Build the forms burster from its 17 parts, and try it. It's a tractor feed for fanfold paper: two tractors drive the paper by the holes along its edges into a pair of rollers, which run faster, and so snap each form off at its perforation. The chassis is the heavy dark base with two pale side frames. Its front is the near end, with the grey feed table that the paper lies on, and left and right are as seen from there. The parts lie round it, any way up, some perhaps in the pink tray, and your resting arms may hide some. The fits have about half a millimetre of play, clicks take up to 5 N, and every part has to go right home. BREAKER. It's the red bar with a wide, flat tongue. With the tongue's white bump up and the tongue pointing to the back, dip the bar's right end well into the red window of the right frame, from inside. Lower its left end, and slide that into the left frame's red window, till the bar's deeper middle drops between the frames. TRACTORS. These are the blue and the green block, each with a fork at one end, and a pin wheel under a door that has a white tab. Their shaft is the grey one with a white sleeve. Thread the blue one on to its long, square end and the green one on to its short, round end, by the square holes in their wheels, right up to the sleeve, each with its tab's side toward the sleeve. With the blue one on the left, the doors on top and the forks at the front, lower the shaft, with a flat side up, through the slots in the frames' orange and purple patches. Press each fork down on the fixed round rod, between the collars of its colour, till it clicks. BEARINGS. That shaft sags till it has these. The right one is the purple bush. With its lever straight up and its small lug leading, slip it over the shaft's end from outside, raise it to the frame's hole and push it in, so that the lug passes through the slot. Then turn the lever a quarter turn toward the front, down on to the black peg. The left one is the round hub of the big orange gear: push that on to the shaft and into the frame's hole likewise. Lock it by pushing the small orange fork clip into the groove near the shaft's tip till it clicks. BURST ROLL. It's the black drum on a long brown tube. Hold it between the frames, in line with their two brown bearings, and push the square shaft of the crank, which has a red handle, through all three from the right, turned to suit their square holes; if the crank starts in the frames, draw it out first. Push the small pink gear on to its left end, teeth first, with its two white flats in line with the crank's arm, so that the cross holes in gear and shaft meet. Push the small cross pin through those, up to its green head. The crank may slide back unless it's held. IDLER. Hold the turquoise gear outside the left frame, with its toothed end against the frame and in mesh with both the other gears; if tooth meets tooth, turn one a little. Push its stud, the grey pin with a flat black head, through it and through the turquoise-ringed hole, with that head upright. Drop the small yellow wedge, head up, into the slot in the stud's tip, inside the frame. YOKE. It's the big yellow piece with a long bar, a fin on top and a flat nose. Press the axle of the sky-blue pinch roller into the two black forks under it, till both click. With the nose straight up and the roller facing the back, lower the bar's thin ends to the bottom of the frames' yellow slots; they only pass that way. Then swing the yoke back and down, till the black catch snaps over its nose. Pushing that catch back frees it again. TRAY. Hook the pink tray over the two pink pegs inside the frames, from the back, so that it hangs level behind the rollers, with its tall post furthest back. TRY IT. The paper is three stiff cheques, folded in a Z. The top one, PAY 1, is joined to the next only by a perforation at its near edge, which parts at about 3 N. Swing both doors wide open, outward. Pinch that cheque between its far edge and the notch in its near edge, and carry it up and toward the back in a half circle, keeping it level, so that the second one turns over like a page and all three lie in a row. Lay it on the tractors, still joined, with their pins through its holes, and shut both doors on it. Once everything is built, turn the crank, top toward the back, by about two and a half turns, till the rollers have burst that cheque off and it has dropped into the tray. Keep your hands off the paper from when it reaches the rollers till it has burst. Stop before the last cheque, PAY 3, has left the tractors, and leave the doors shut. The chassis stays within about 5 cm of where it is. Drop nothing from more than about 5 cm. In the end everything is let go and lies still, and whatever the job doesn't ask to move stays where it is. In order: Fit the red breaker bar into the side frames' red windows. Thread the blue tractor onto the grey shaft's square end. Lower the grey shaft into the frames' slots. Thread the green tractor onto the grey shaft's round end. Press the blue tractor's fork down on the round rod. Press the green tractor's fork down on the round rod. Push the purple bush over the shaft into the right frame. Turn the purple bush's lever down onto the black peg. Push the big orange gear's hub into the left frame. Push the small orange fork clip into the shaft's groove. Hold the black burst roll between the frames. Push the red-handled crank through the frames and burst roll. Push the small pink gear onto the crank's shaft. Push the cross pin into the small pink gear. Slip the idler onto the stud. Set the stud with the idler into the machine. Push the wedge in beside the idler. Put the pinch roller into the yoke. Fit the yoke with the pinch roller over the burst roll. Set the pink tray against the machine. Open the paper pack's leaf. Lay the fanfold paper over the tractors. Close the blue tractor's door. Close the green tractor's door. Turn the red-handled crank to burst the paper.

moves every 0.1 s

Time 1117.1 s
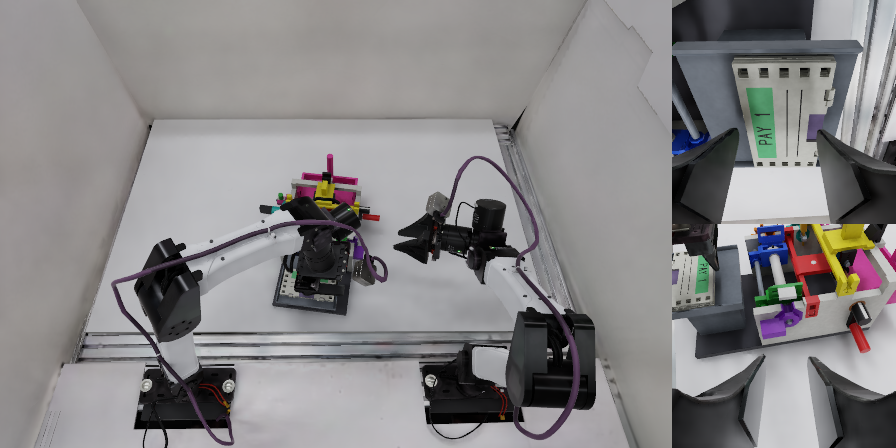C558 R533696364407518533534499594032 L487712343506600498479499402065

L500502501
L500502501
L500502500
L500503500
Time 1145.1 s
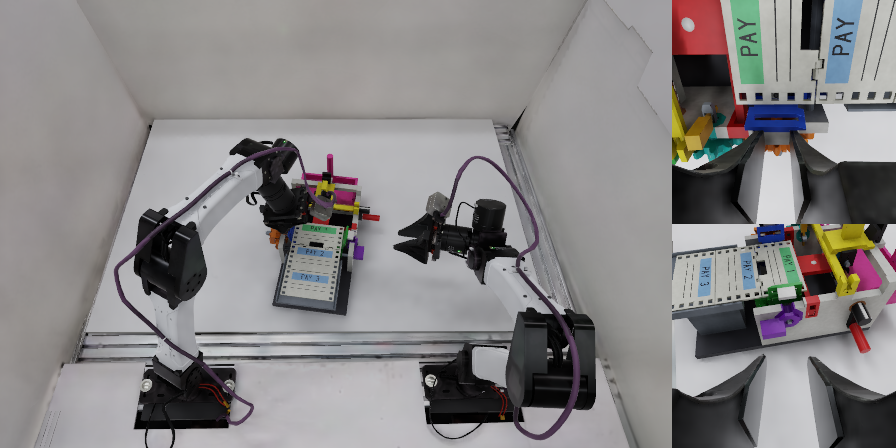C558 R533696364407518533534499594032 L472711376527596495479501402022

L511494501
L513494501
L515496500
L514500499
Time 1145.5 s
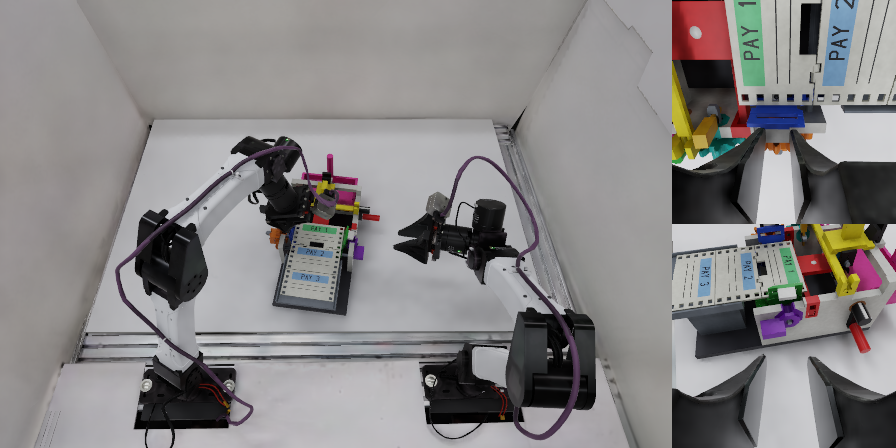C558 R533696364407518533534499594032 L474709375527596496479501402022

L515502500
L516504499
L517506499
L518508500
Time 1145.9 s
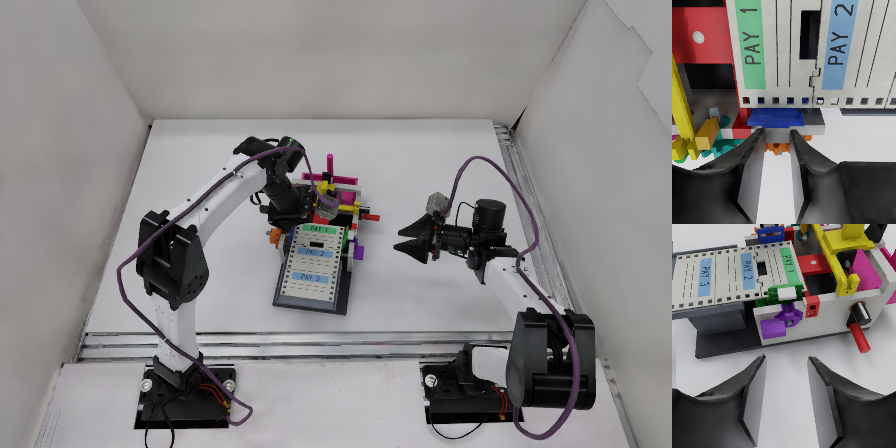C558 R533696364407518533534499594032 L475708375526597497480502402022

L519510499
L520513499
L520514499
L521516499497501498500
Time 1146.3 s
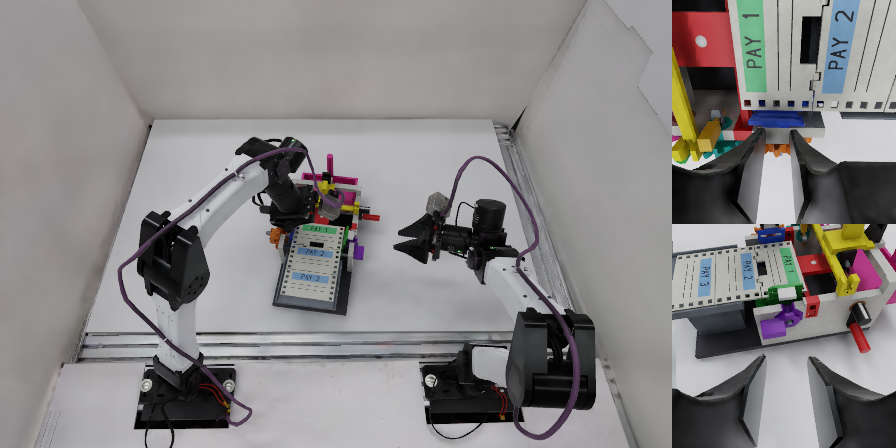C558 R533696364407518533534499594032 L476708375525597498480503402022

L520516499497501498500
L519516499497501498500
L518516499497501498500
L518516499497501499500
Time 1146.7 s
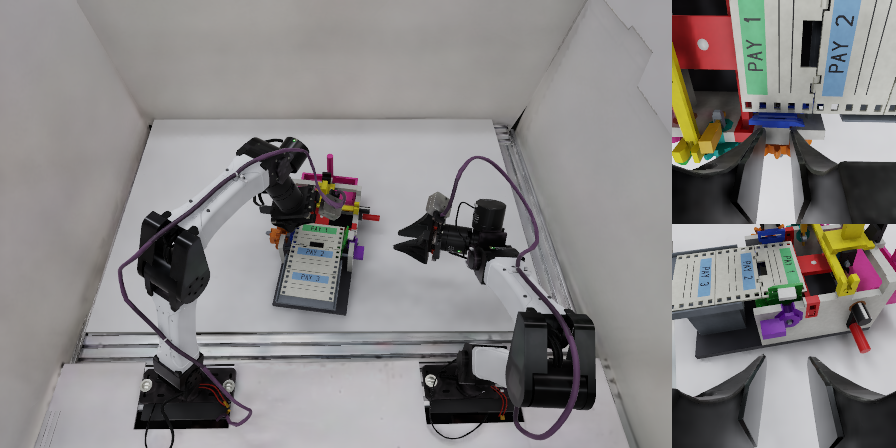C558 R533696364407518533534499594032 L476708375525597498481503402022

L517516499497501499500
L517516499496501499500
L516516499496502498500
L513515498496501498500
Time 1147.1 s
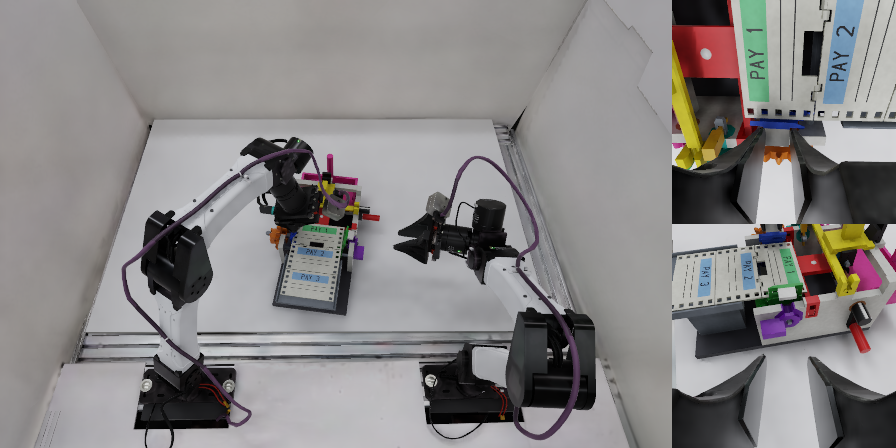C558 R533696364407518533534499594032 L478708375525597498480504402022

L510515499497501498500
L509514499497501498500
L507514499497501499500
L505513499497501499500
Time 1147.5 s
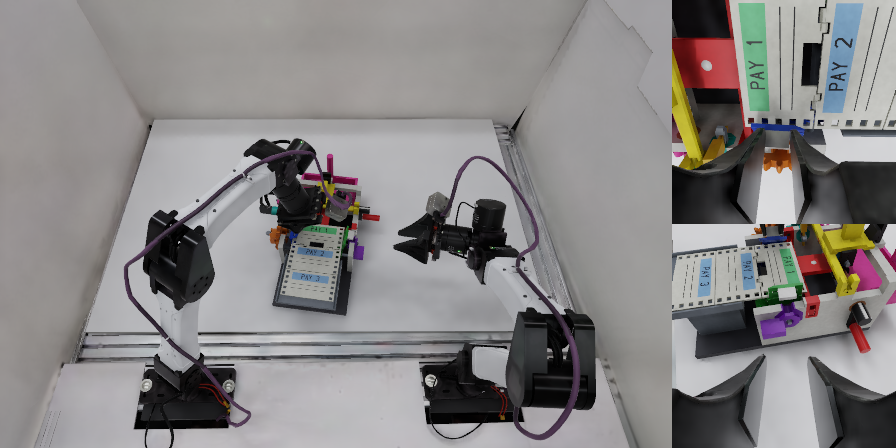C558 R533696364407518533534499594032 L480709375527596498480503402022

L503511499
L501510500
L499509500
L498509501
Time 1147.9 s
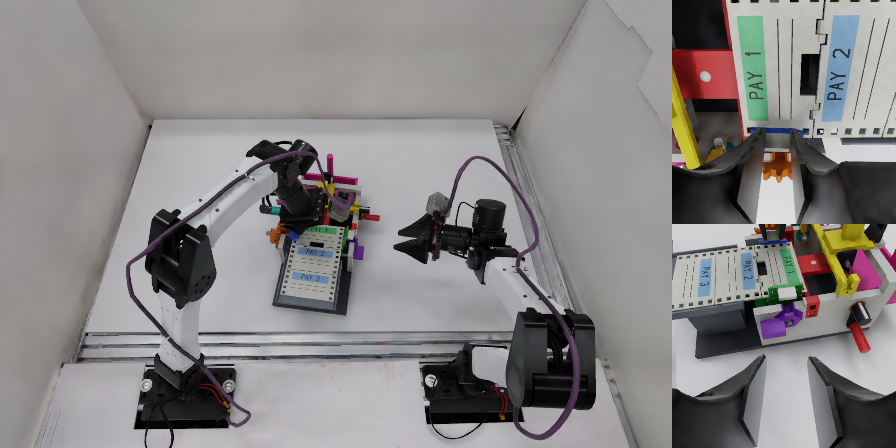C558 R533696364407518533534499594032 L482710375529596496479502402022

L496507501
L495506501
L494504501
L494503501
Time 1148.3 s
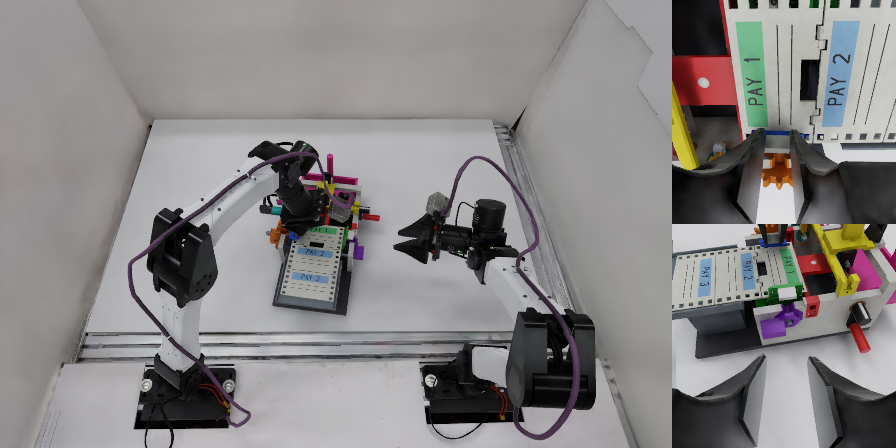C558 R533696364407518533534499594032 L482711375529595495479501402022

L494503501500499503500
L494502501500499503500
L494502501500499503500
L494502501500499503500
L494502501501499503500
L494502501501499503509
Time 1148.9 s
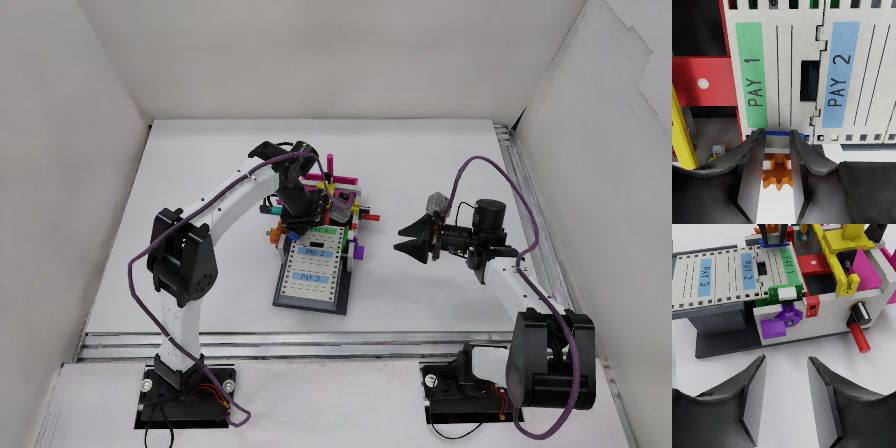C558 R533696364407518533534499594032 L482711375529596495479501402023

L494502501500499503509
L495500501500499502507
L497496498
L498495498
L499496498
L499496498
L499496499501501500500
L499497499
L499498499
L499500499
L499501499
L499502499
L499503499
L499503499
L498503499
L498503498
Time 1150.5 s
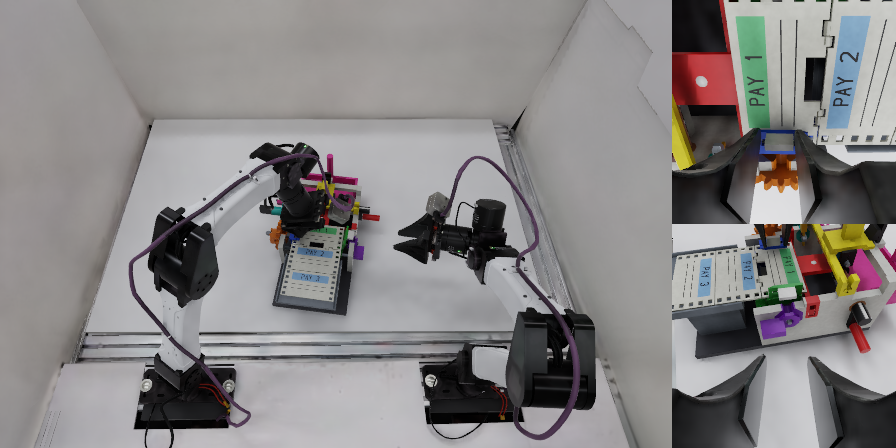C558 R533696364407518533534499594032 L482713375527596495479501402030

L498503498
L499503498
L499503499
L498503499
L498503499
L498501499500500501508
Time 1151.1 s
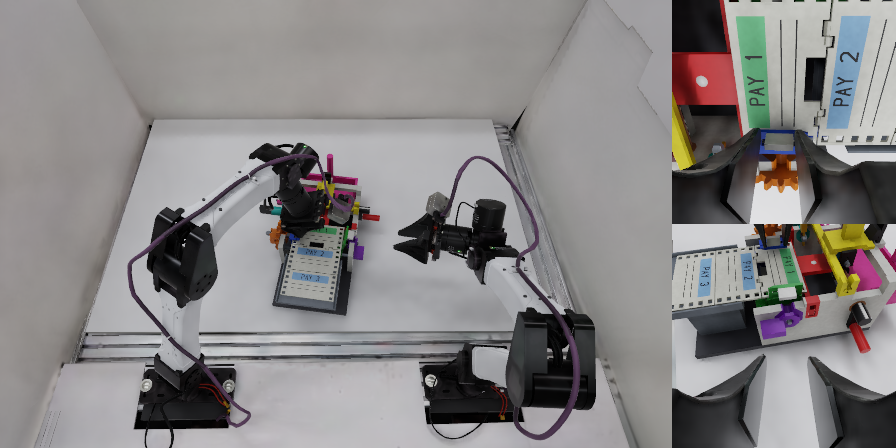C558 R533696364407518533534499594032 L482713375528596496479502402031

L498498498500500501508
L498496498500500501506
L497494496
L496488496
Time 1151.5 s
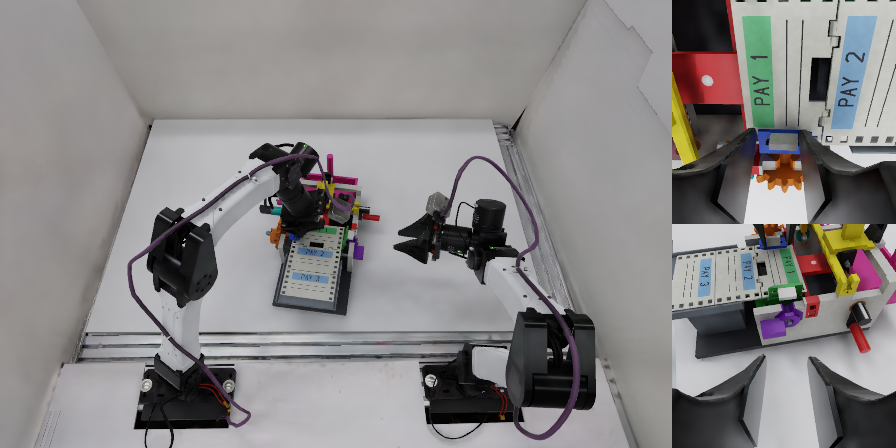C558 R533696364407518533534499594032 L482713376527596497479503402037

L495482496
L496476496
L500472499
L502466499
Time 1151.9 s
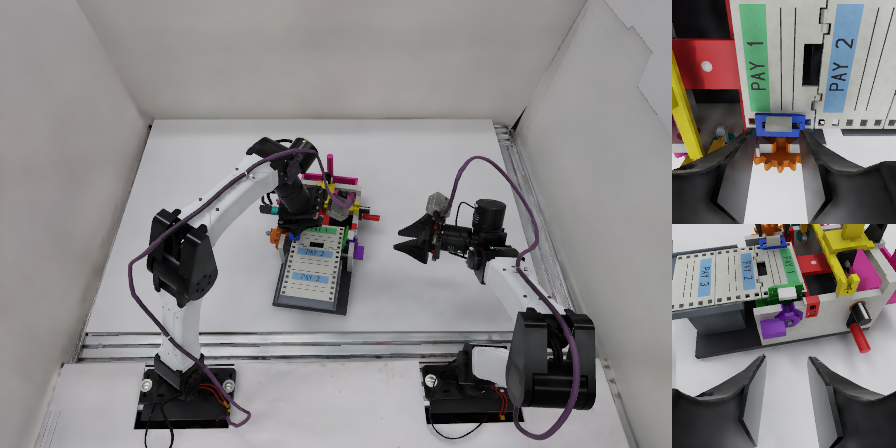C558 R533696364407518533534499594032 L480708375525597497480502402037

L502462498
R494500508497500496500 L500464503497498493500
R489500516494501492500 L498472506495496488500
R480501526491501485500 L494486510493493482500
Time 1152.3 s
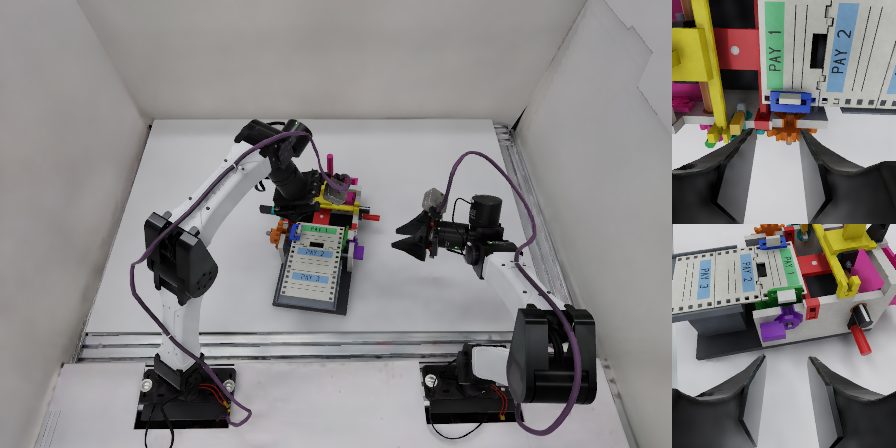C558 R530695366408521532533501595032 L479698378530596500483505402037

R475505531489502479500 L495493514492491477500
R475511527488502475500 L499495517494492472500
R477517521488502472500 L502493518496492469500
R482520513489501470500 L503488519500493466500
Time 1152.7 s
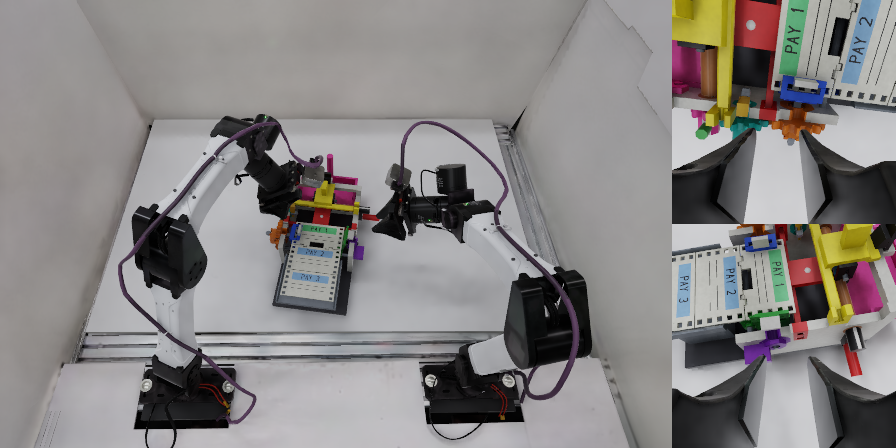C558 R519694375413542526530503595032 L473701383545589495496496400037

R484520508490500468500 L502479521504493464500
R487519502492498468500 L500470521507493463500
R490518498493497468500 L498464522510493463500
R494518493495496468500 L494463521512494463500
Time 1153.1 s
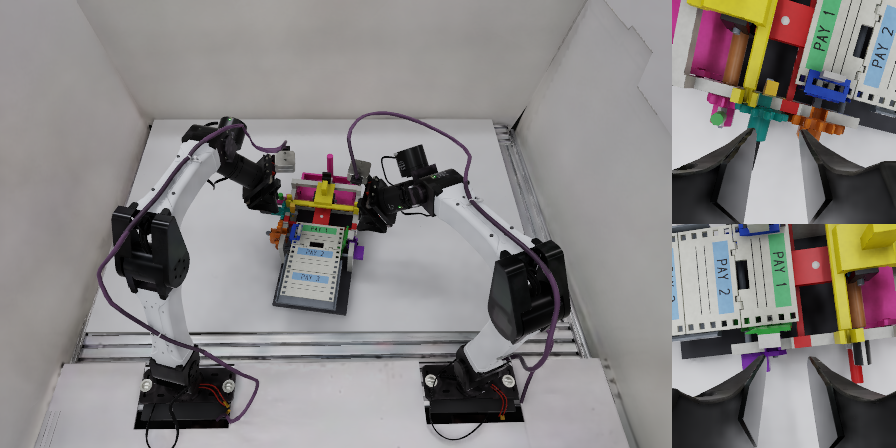C558 R511697376426565518525502597032 L467701389566575502508496400037

R496516491496494468500 L491464518512495463500
R500517490498494471500 L488464515514497464500
R503516491499494474500 L489463513514498467500
R507516493499496479500 L493463509515500471500
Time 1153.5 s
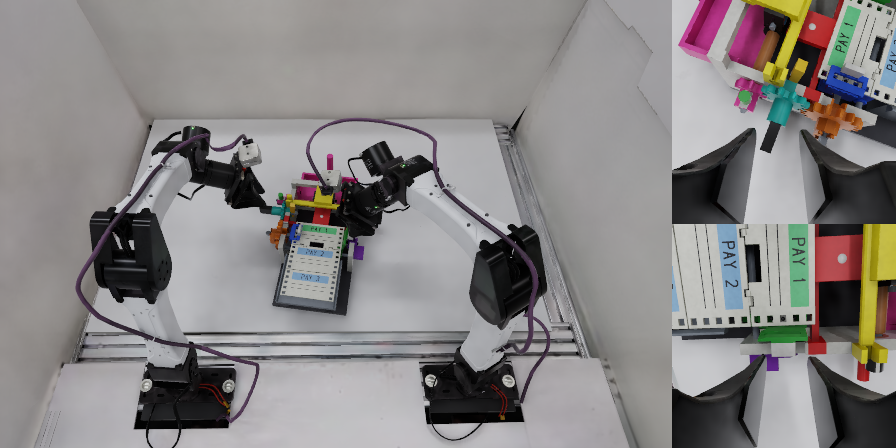C558 R507700373441580512518499598032 L460699393581558512517497401037

R508511497500498485500 L498467506514502476500
R508506501501499491500 L501473503513503481500
R507502502501500494500 L503477501512504484500
R504501503501500496500 L503480499510504486500
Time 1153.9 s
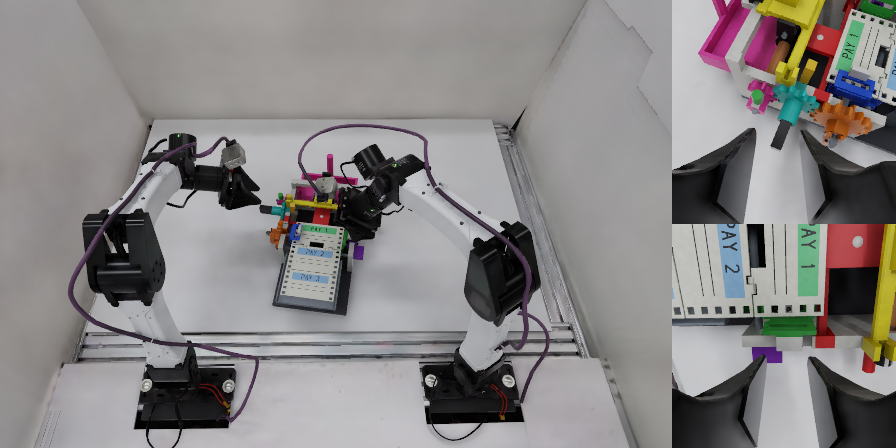C558 R508703372450586509516499599032 L457699395588545518519501402037

R503500504501500497500 L503480499510503487500
R501500504 L500479500510503488500
R501500503 L500480500509502489500
L501479500509503489500
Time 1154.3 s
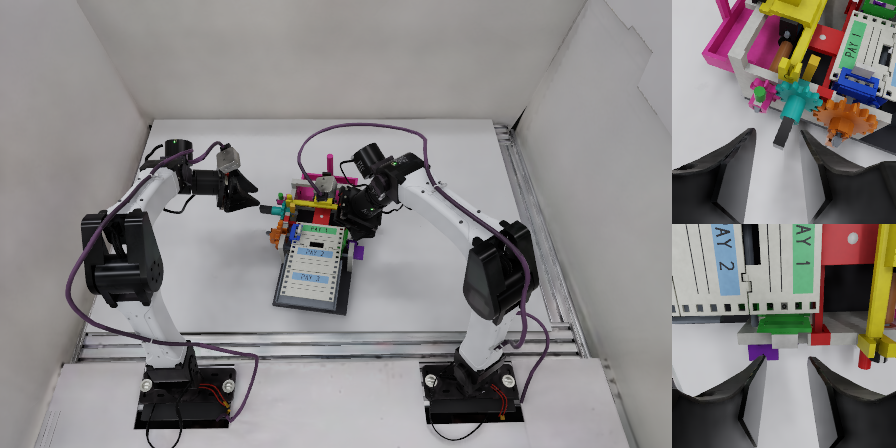C558 R509703373451587510516497599032 L456700395590540520520502402037

L503479498508503491500
L504477498508504492500
L505476498507504492500
L505476498507504493500
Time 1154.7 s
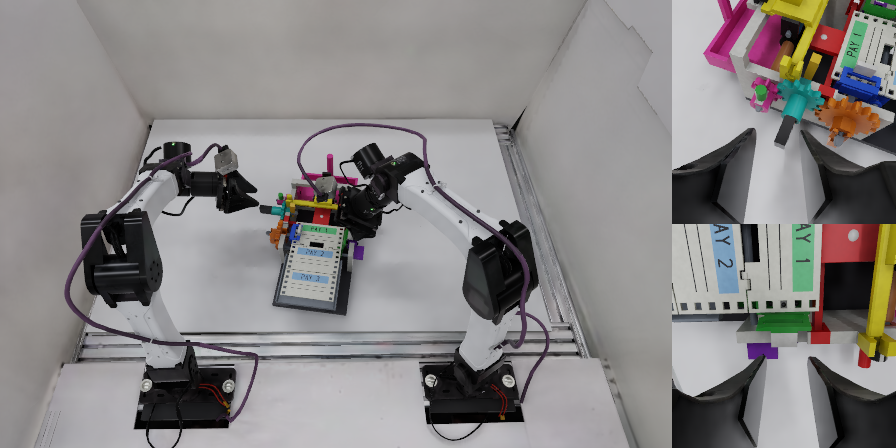C558 R509703373452587510516497599032 L455700396590538520521503402037

L505476498507503493500
L505477498507503493500
L504479498506503494500
L504484498504503495500
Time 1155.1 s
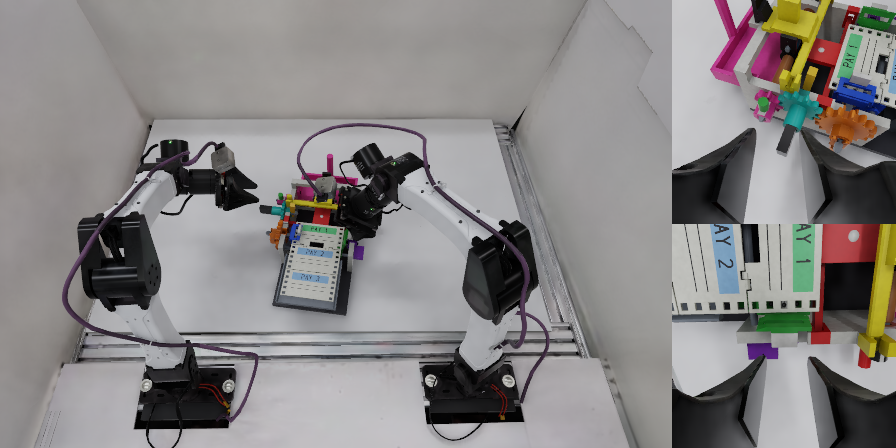C558 R509703373452587510516497599032 L456696396592534521519507402037

L502493498501502497500
L501498500
L500500500
hold
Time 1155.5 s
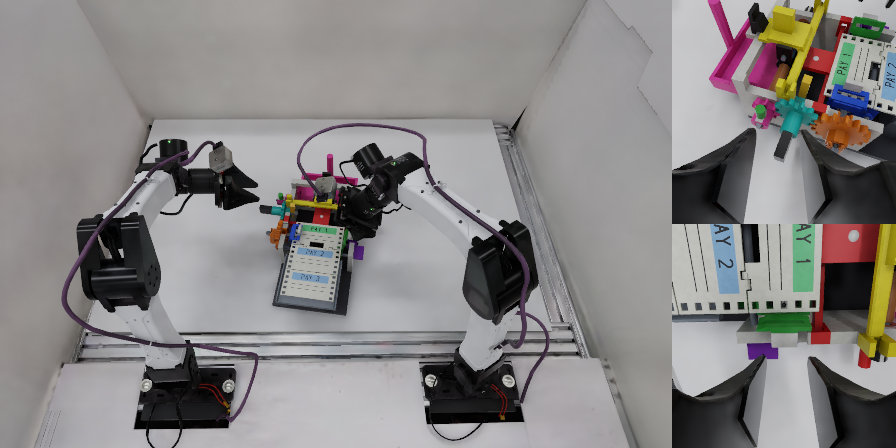C558 R509703373452587510516497599032 L457694395593531519518507402037

hold
hold
R497503500
R495506500
R496505500
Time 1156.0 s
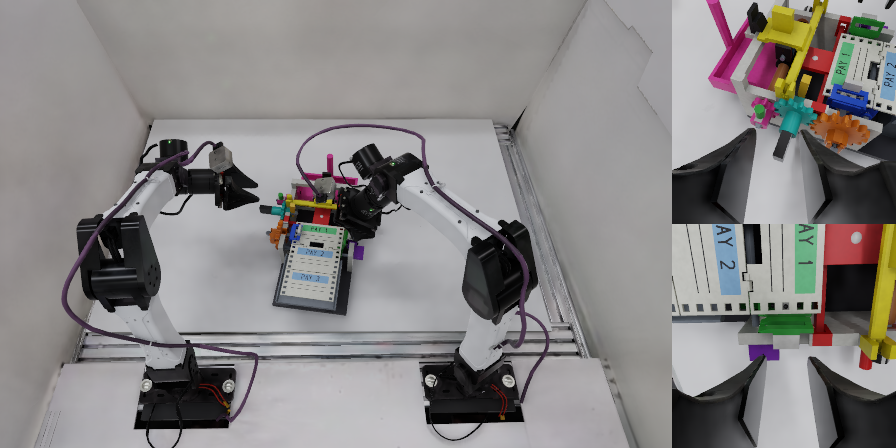C558 R509703372452587510515497599032 L457694394593531519518507402037

R495507501 L500500502
R496508502 L500501502
R496509502 L500502502
R496511501 L500502501
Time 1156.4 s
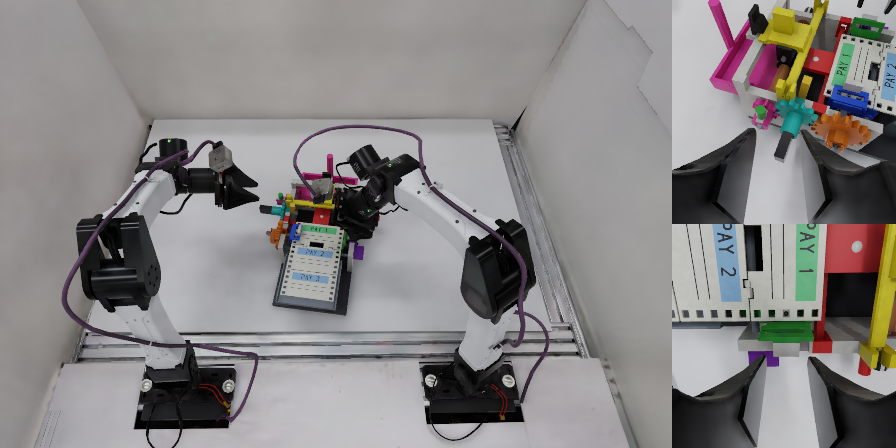C558 R507704373451587510514497599032 L456693395593531519518508402037

R496513500 L500502501
R497514499 L500502501
R499513498 L500502501
R501512499 L500502501
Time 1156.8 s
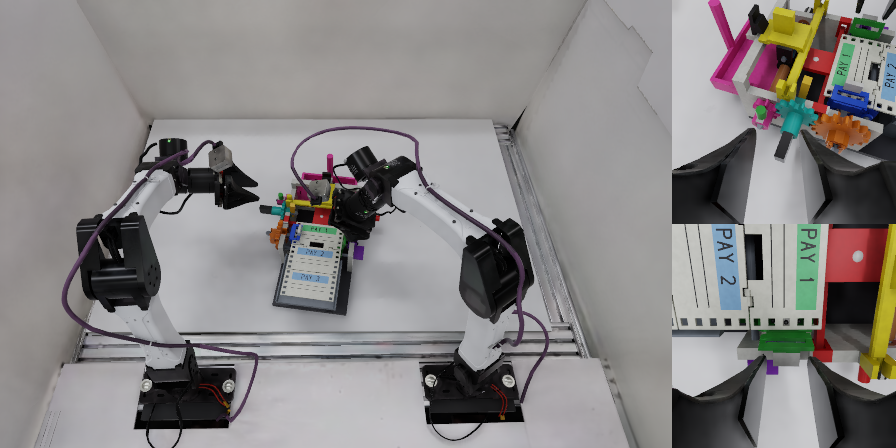C558 R506705373451587510513496599032 L456693395593531519518508402037

R502510499 L500503501
R502510499 L500502501
R503510498 L499502501
R503508499 L499502501
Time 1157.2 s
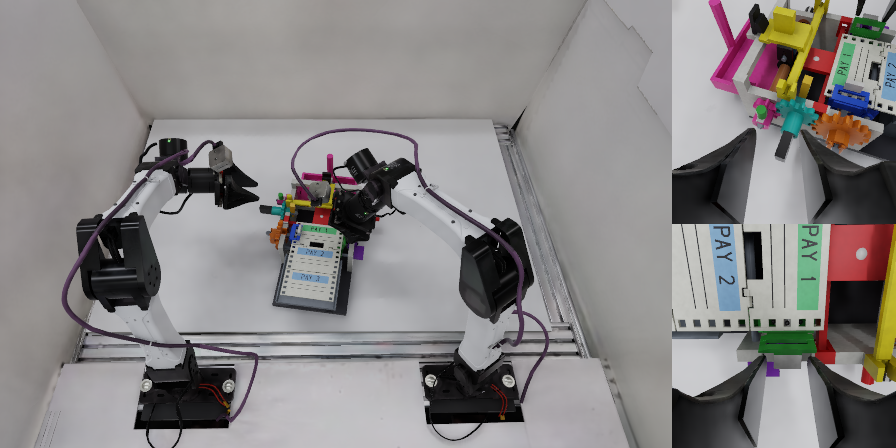C558 R506706372451587510515497599032 L456693395593531519518508402037

R501504500 L499502501
L500502500
L500502500
L500502500
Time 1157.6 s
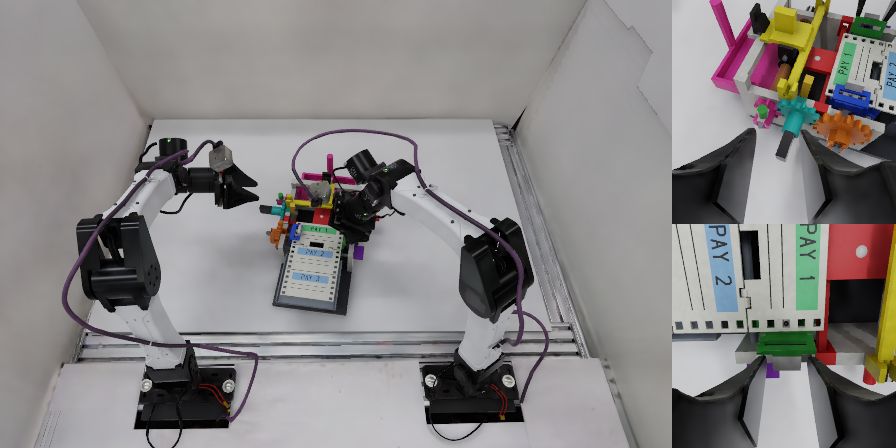C558 R506707373452587510516497599032 L456693395593531520518508402037

hold
hold
hold
hold
R501500500500499500495
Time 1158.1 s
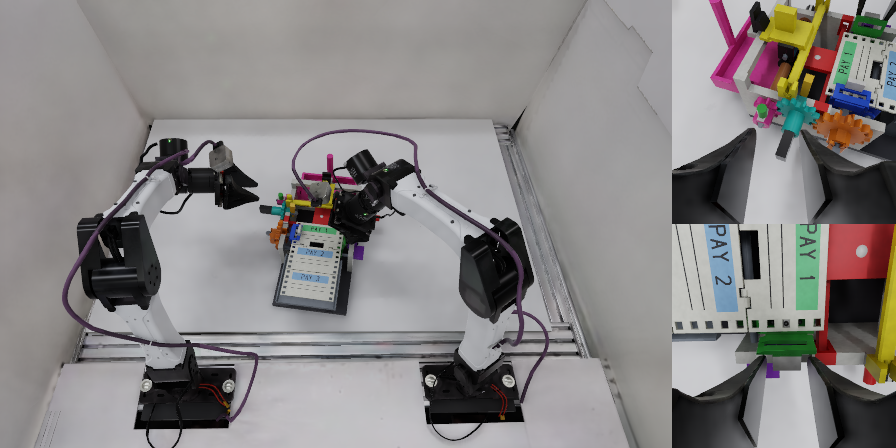C558 R506707373452587510516497599032 L456694395593531519518507402037

R501500499500499500495
R501500499500499500495
R500500499500499500495
R500499500500499500495
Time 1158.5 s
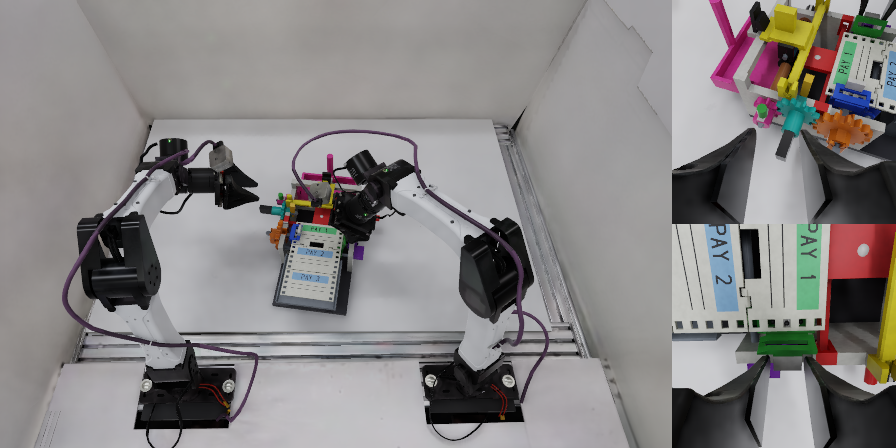C558 R506707372452587510516497599025 L456694395593531519518507402037

R500499500500499500495
R500499500500499500495
hold
hold
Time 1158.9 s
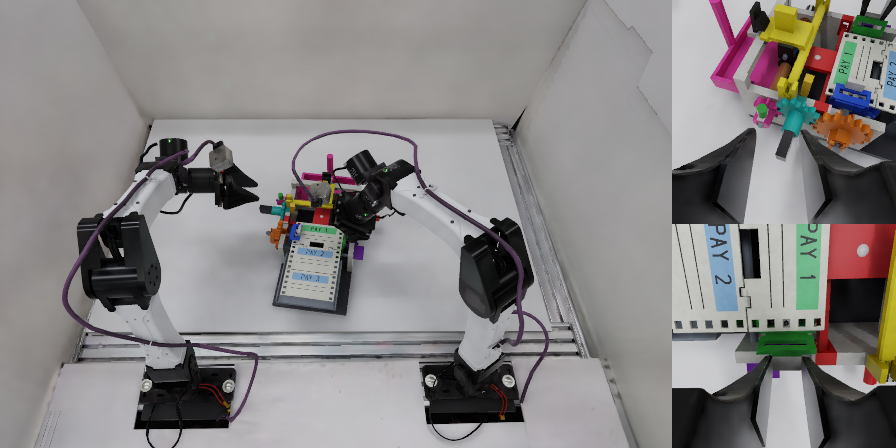C558 R506707373452587510515497599022 L456694395593531519518507402037

hold
hold
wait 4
R498498500
R496496500
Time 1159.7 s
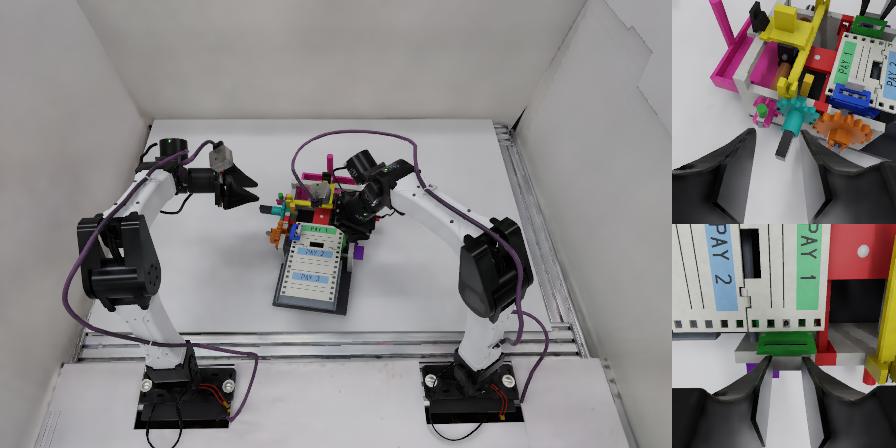C558 R506707373452587510515497599022 L456694395593531519518507402037

R494495500
R492494500
R489493501
R487493501
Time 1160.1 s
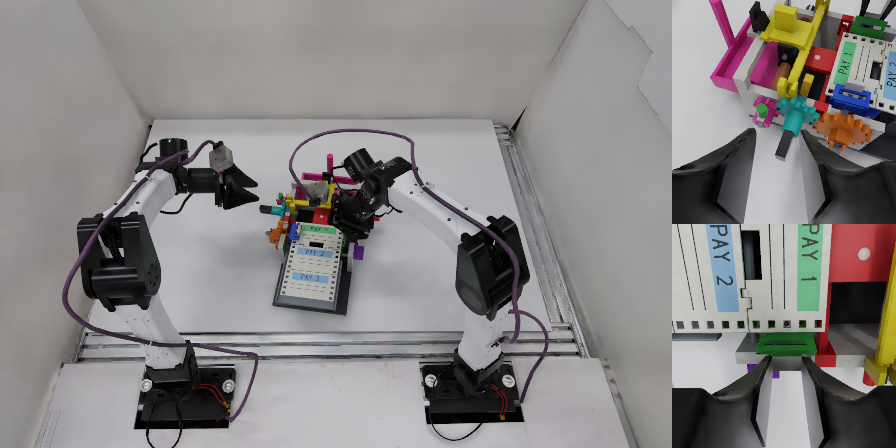C558 R506707373453588508514498599022 L456694395593531519518507402037

R486493502
R484494502502501503500
R482494502502501504500
R480495502502501504500
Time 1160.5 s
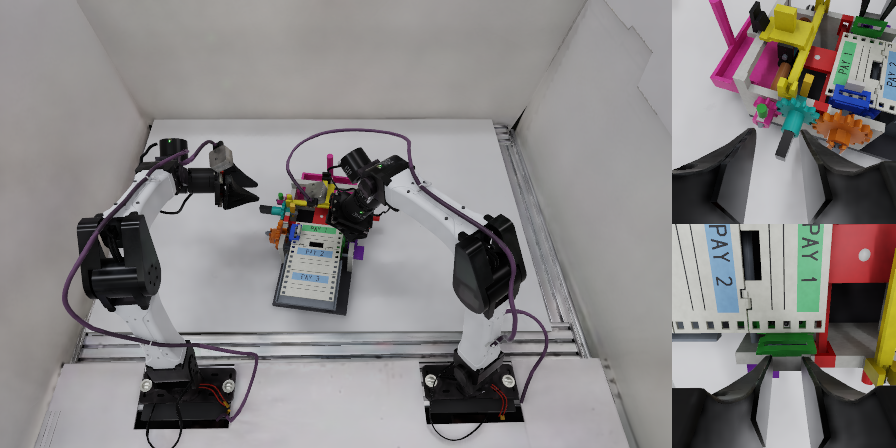C558 R505707373455589508514498599022 L456694395593531519518507402037

R477496503502501505500
R475498503502501505500
R474499503502501506500
R472501503502500507500
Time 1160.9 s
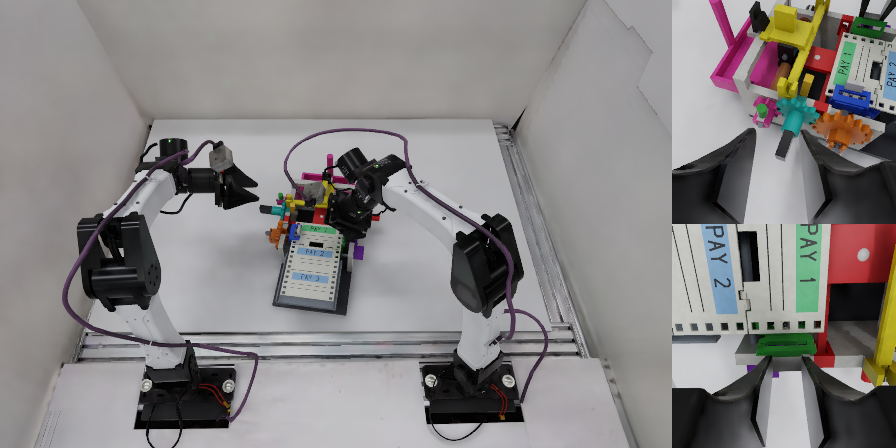C558 R505707373458590509515497599022 L456694395593531519518507402037

R471503503501500508500
R470504503501499508500
R470504503501499508500
R470504503502499508500
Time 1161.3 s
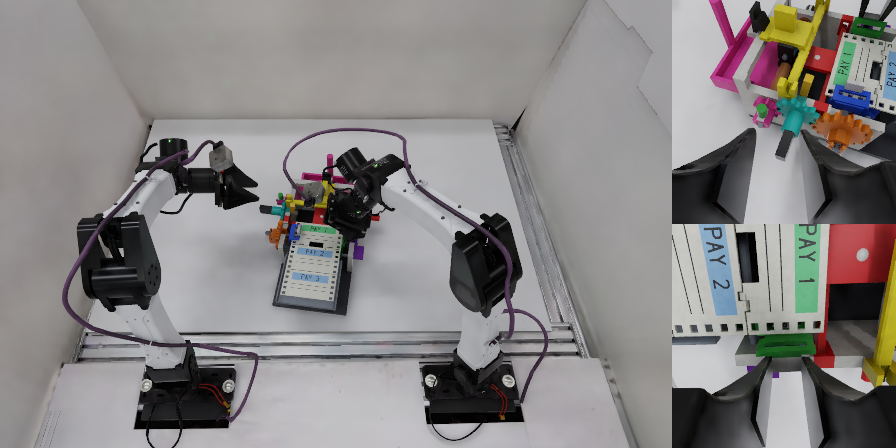C558 R505707373458590509516497599022 L456694395593531519518507402037

R470504503502499508500
R470504503502499509500
R470504503502499509500
R471504503501498509500
R471504503501498509500
R471504503502498509500
R475503503501499507500
R480502502501499506500
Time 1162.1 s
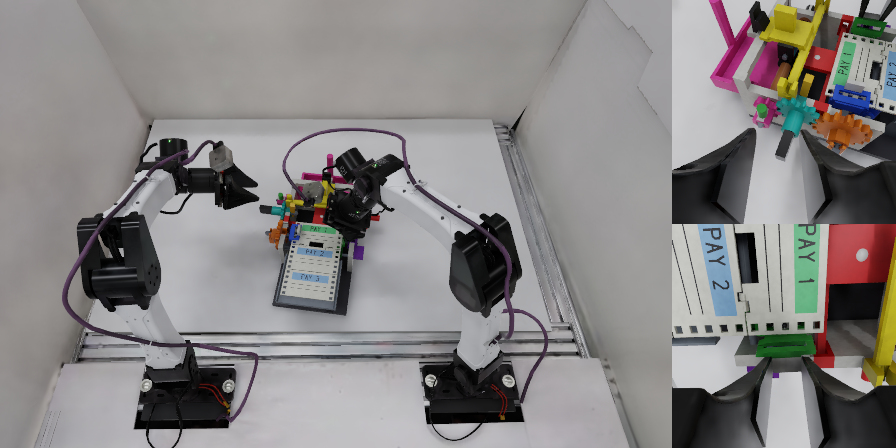C558 R505707373459591509516497599022 L456694395593531519518507402037

R480502502501499506500
R484502502501499505500
R487501502501499504500
R490501501500499503500
R493501501500500502500
R496500501
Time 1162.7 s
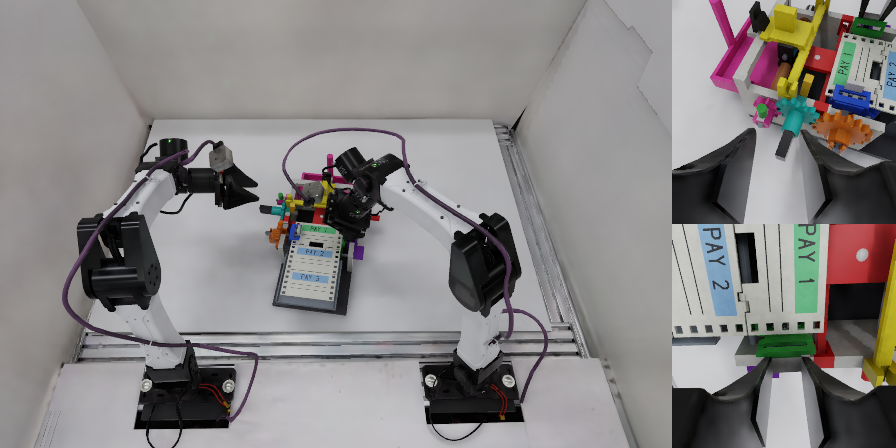C558 R505707373459591509516497599022 L456694395593531519518507402037

R498500501500500501500
R499500501
hold
hold
R498500500
R498500500
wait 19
R499500500500500500508
R499500500500500500508
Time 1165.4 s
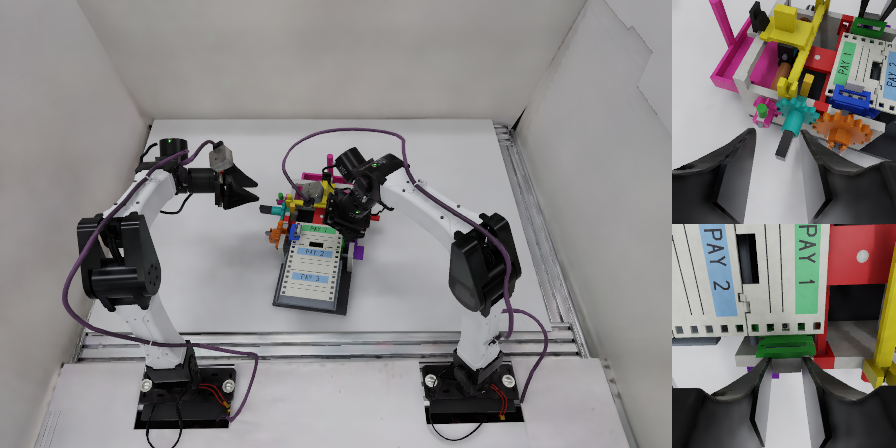C558 R504707373458590509516498599025 L456694395593531519518507402037

R499500500500500500507
R502501500
R503501500
R504501500
R504501500
R504501500
R503501500
R503501500
R503501500
R503500500
R503500500
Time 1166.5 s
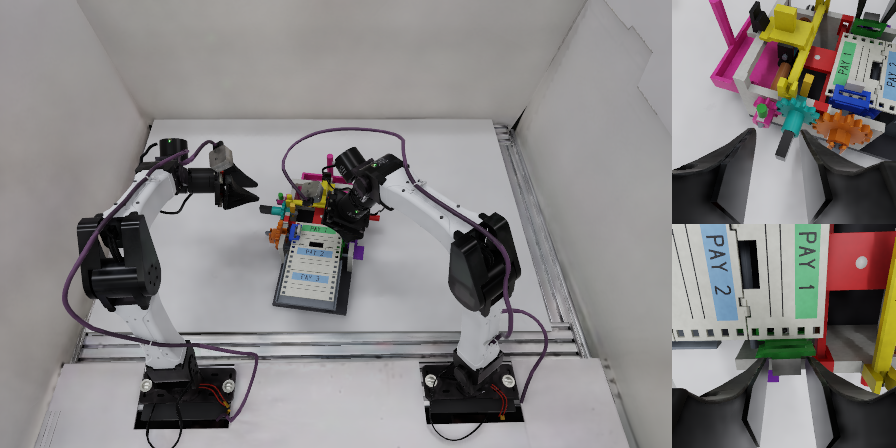C558 R504707373457590509516498599029 L456694395593531519518507402037

R503500500
R502499500
R502499500
hold
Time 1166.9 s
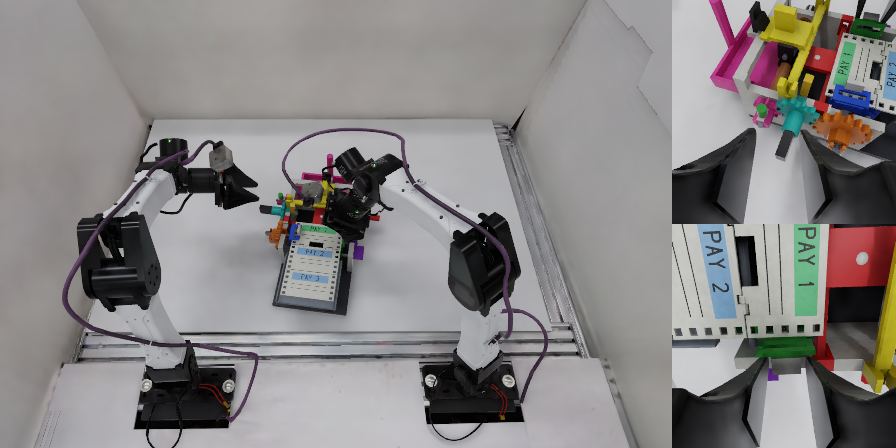C558 R504707373458590509516498599029 L456694395593531519518507402037

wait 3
R499498501
R499498501
R499498501
R499498501
R499498501
R499498501
hold
